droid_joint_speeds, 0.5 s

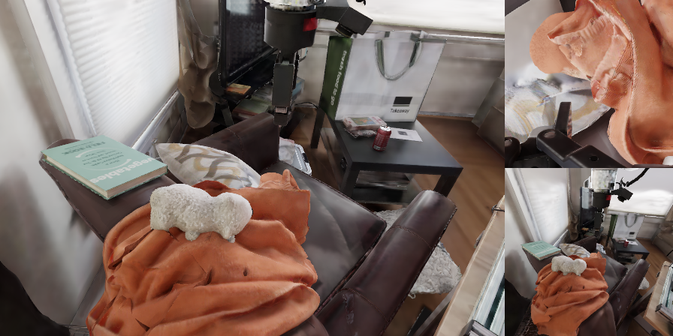R joints 30 6 4 -113 -4 117 0, 479 314 568, 1 -7 -100, -59 81 -6, 89. Camera 186 687 784, 56 -58 -59, -69 -72 6

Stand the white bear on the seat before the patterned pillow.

[0.10, 0.09, 0.06, 0.20, 0.02, -0.06, 0.33, 0.00]
